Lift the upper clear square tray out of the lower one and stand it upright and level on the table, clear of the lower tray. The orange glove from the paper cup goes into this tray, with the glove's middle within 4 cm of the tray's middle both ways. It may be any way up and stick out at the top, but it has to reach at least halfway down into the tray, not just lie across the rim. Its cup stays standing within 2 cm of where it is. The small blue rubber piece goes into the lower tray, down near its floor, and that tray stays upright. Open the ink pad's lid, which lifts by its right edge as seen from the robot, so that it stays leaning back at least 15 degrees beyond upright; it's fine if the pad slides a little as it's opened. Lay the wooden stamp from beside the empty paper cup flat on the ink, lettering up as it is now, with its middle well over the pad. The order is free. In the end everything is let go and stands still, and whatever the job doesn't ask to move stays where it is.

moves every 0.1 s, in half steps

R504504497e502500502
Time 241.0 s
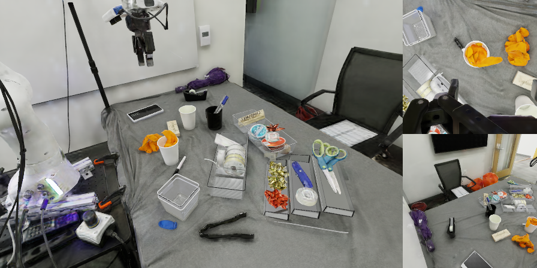C535 R445559442501598478445519582088e353474384

R515512492503498504500e509498507
R532528484503494506500e520498514
R556544468507490509500e535496520
R577564456510486513500e550496526
R593582439514484514500e564498530
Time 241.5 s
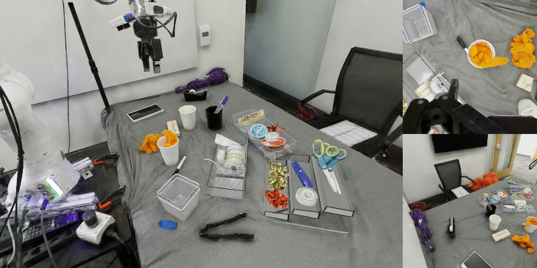C535 R452565437498598479441515579088e357473386

R601596426518482516500e578500528
R605606411520480517500e590502524
R605614395522478515500e599506517
R603622379524478513500e604510508
R595626366524478511500e607516498
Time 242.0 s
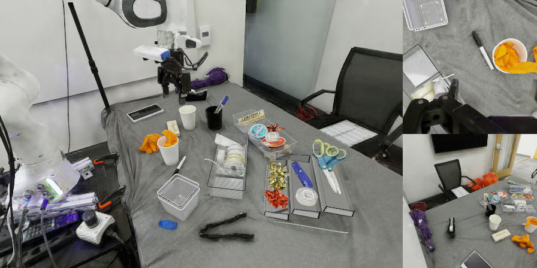C535 R470585416490599489431501572088e373474389

R584630356525478507500e607520488
R571630349525480505500e604524478
R556626345522480501500e599528469
R542622345520482499500e591530458
R527614353520484495500e580532451
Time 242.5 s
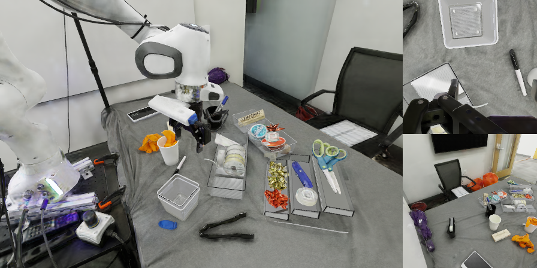C535 R481610384486599500423489563088e391479385

R517604367517484494500e568532449
R507590386515486494500e556530450
R502574407511488494500e545526456
R501556431509490493500e532520466
R507536459507492493500e521514475
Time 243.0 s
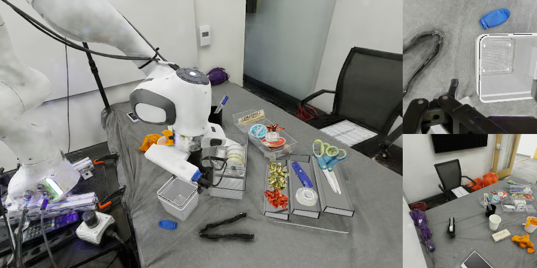C535 R480625363486599506419486558088e401483377

R510516483505496493500e510508487
R512504496505498493500
R513498504503498494500
R513496504503498496500
R510496503
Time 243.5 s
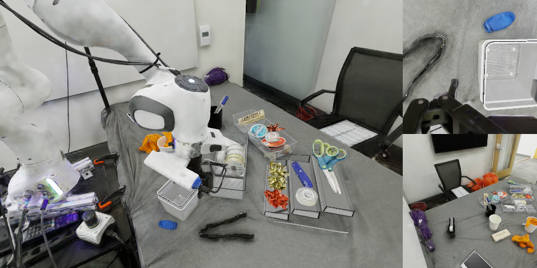C535 R480628361487599507418486556088e402484375

R510496501
R510496499
R508496497
R504498497
hold
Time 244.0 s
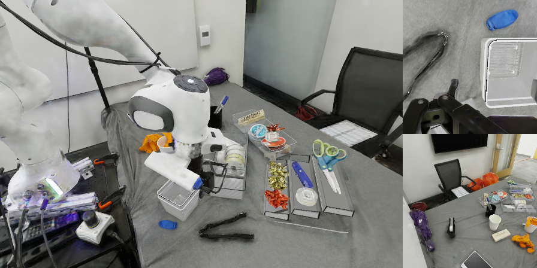C535 R481627361489599508418486556088e402484375

hold
hold
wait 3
R500510502500500500478
R500520502500500500478
R503526504500500500480
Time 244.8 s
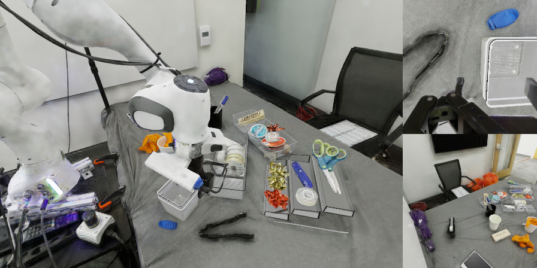C535 R481628361489599508418487555072e402485375

R501530504500500500460
R500530502500500500467
R500528502500500500468
R500526502500500500476
R500522502500500500469
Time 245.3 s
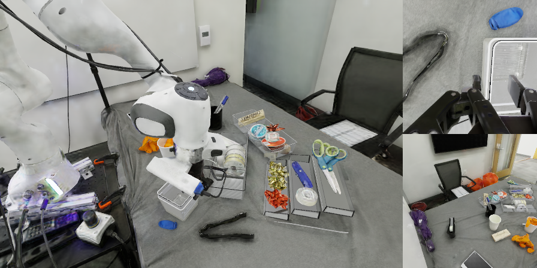C535 R481632361489599508418487555035e405486374

R500522500500500500478
R500516500500500500487
R500512500
R500508500
R502506500
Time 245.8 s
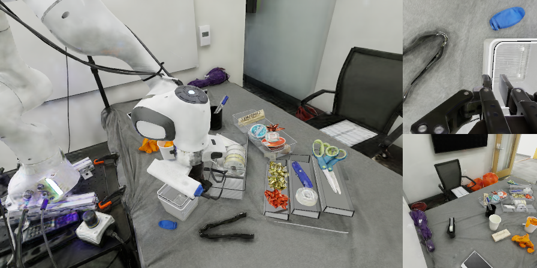C535 R481634361489599508418487555017e406487374

R502506500
R500506500
R500504500
hold
hold
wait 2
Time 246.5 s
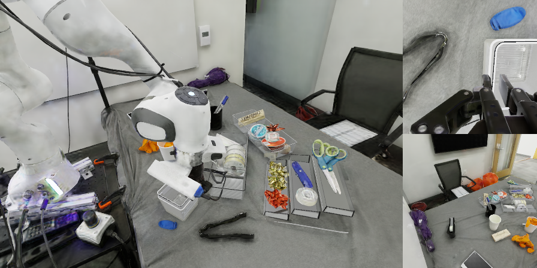C535 R481634361489599508418487555017e406487374

R502496500500500500483
R502494500500500500483
R500492500500500500485
R498490500500500500494
R498482500
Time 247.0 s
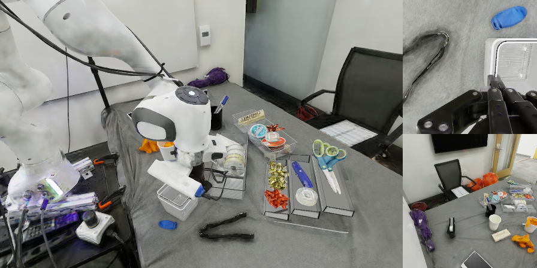C535 R481634361490599508418487555002e406487374

R498474500
R498474500
R494476501
R492478501
R490480503
R488480504
R488480504
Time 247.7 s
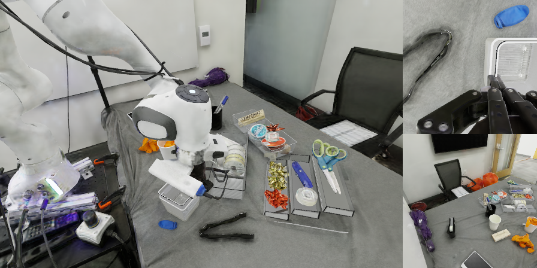C535 R483633361491599508418488556002e406487374

R488482504
R488486504
R488492504
R490498503
R492502503
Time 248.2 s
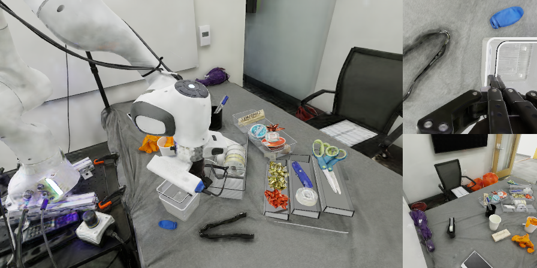C535 R482630361490599508418487555002e404486374

R494504501
R498504500
hold
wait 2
R502460500
R502418500
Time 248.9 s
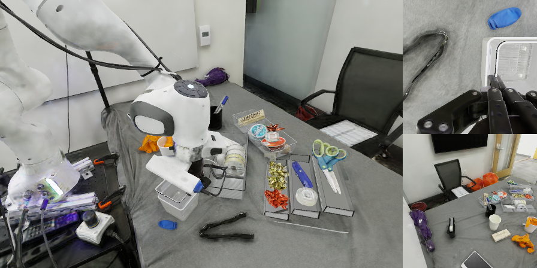C535 R481630361489599508418486555002e404486374

R502380500
R504356499
R480396519
R456446536
R441492544
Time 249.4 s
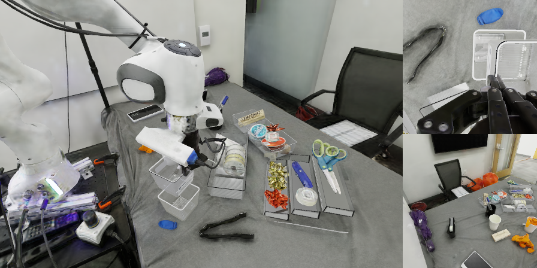C535 R480611363490599508418487555002e390479379

R426518552
R426524552
R436520547
R438520547495504495498
R438522549495504495498
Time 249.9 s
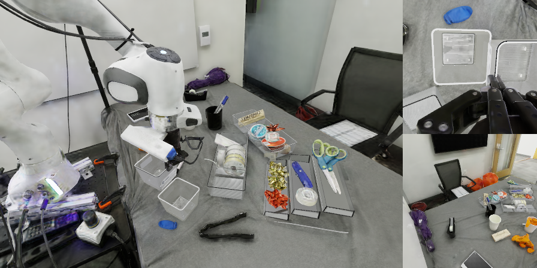C535 R464615374486599509417484553002e383476382

R443522544495506495498
R453538539495506495498
R460554532497506492498
R471560526497506494498
R486574516497506494498
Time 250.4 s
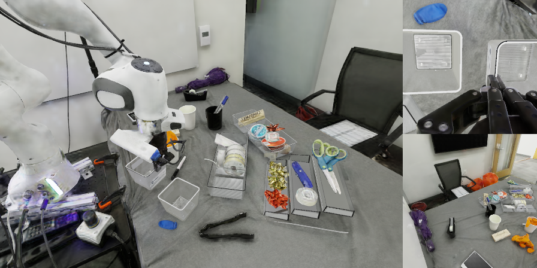C535 R453623381487599508417485553002e381475384

R503586510497504496498
R515590506497504496498
R519578504
R521562503
R522544501
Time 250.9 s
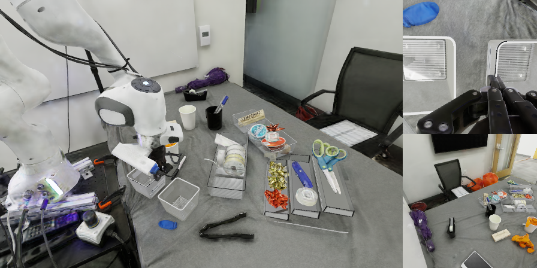C535 R451635382488599509417485554002e390478382

R524530501
R526522501
R528518500
R528514500497504496528
R526512501497502496528
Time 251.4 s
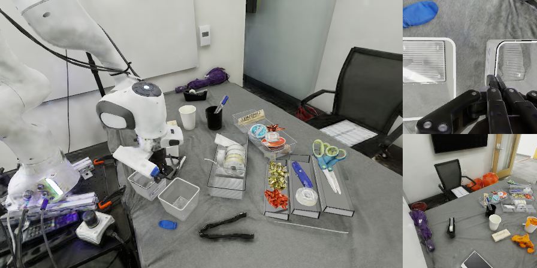C535 R451637382488599509417485554008e392479382

R526512501498502498526
R524512501498502498517
R520512499498502498509
R514512500
R506508499
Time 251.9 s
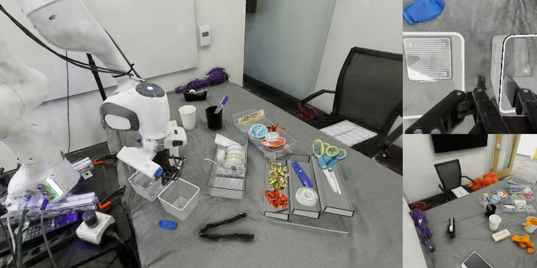C535 R454639382489599508418487555030e394480381

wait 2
R500496498
R498496498
R498496498
R492478499
R486460500
R486444500500500500473
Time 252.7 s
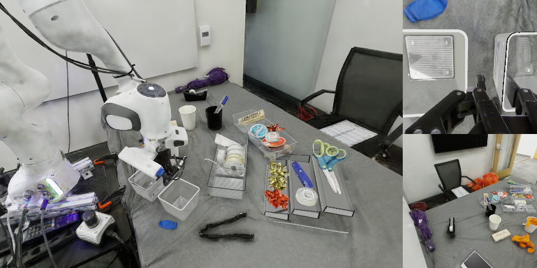C535 R455638382490599508418487555029e394480381

R482430500500500502473
R478442499500500502475
R476458499500502502485
R474474501502502502494
R472486502
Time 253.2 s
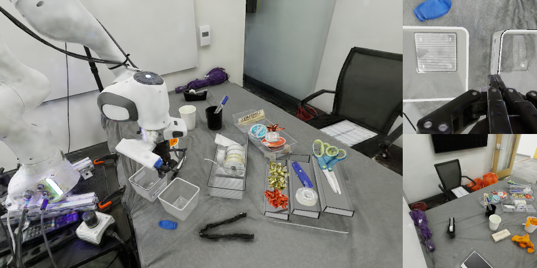C535 R456631382491599507417489555003e388477383

R474490503
R478490503
R482488502
R488490502
R494492501
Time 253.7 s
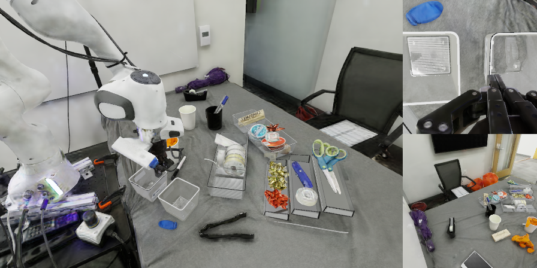C535 R453630382490599508418487556003e385477384

R498496498
hold
hold
R502504500
R502504502
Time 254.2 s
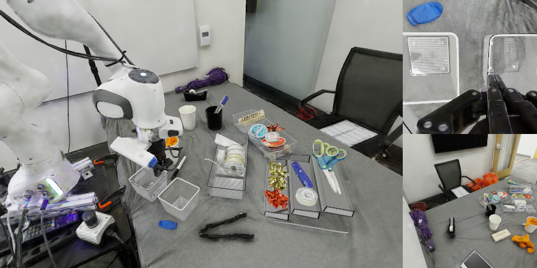C535 R453629382490599508418487555003e384476384

R502504502
R502504502
R502504502
R502504500
R502504500
R502504498e506502497
R501504492504500499497e505502495
R502504482508500499497e505502491
R502504467512500496497e504502487
R500504456515500494500e504502483
R499504446519500491500e504502481
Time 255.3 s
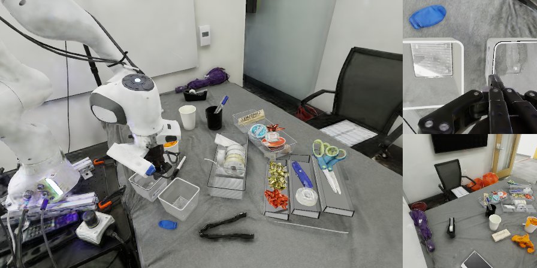C535 R453630377492599515418485555000e384476382

R498504438520500487500e501502480
R497504434520500483500e501502478
R497502430518502482500e499502478
R494502426515502478500e497502478
R492502424511502476500e497502478
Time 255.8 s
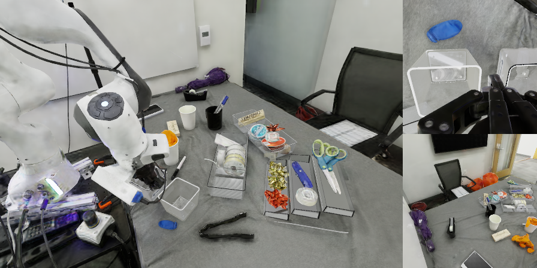C535 R452630365504596528417488554000e384476378

R490502427509502477500e497502480
R489502431505502477500e497502480
R490502439502502482500e498502484
R491504451500502484500e498502486
R493504465499502490500e501502490
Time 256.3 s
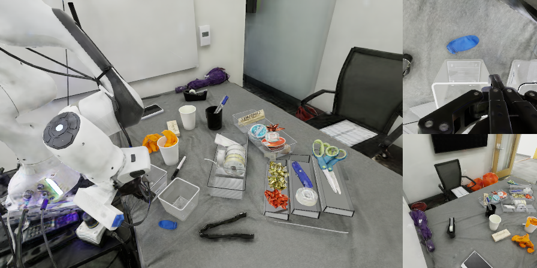C535 R451629355518593532417497556000e383476375

R493504479e501502494
R494506487
R497506492
R497506494
R497506494
R497506494
R497504494
R497504494
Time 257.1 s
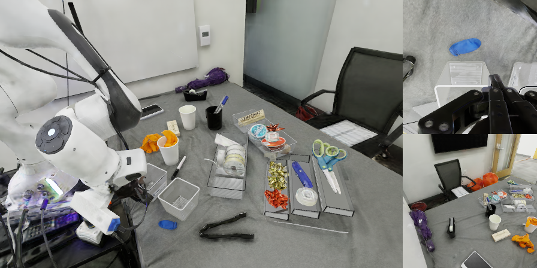C535 R451630353519593532417498556000e383477375

R499504494
R499502494
hold
hold
hold
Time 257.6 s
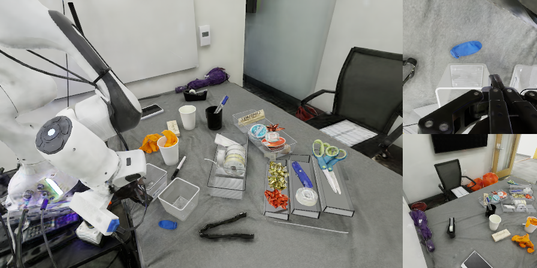C535 R450630353519593531417499556000e383477374

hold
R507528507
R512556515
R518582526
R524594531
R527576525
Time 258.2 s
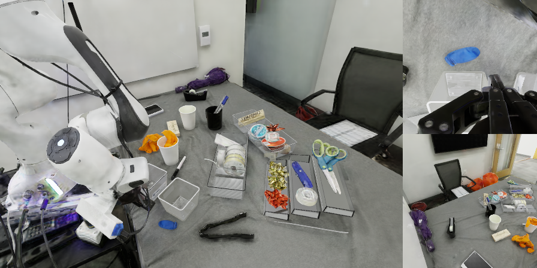C535 R450639355520593530417499556000e391480370

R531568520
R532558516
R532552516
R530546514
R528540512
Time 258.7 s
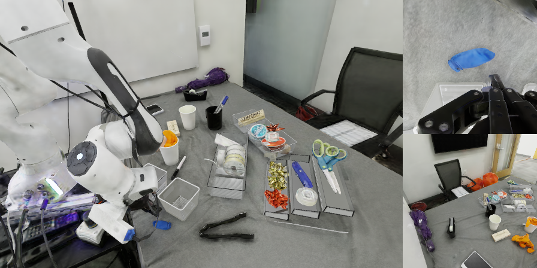C535 R452649358519593531417498556000e400486365

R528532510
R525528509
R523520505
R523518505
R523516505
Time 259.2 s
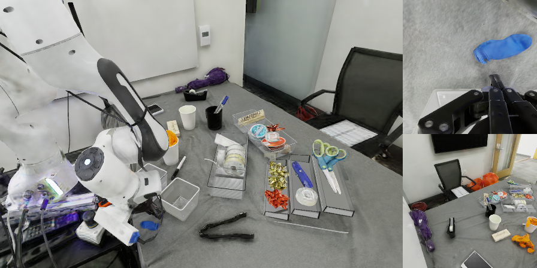C535 R453654360518593531417498556000e405490362

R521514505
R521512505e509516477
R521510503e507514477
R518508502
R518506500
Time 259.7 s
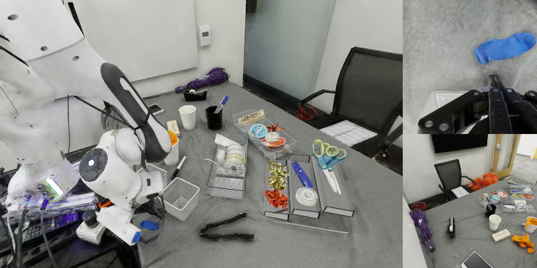C535 R454656361518593530417498556000e406491360

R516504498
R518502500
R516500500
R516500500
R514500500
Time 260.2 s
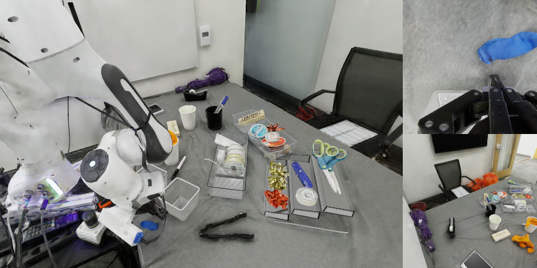C535 R455656361519593531417498556000e407492359

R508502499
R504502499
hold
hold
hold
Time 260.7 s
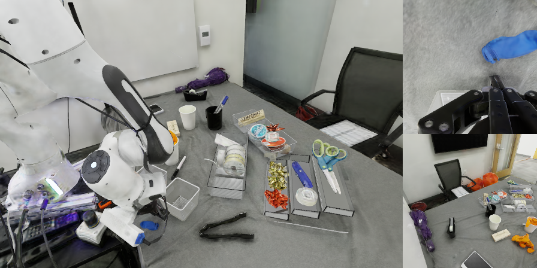C535 R456656361519593531417499556000e407492359

hold
hold
R490458485500502500514
R480416472498506502500
R474410469497522506506
R467414480497538510500
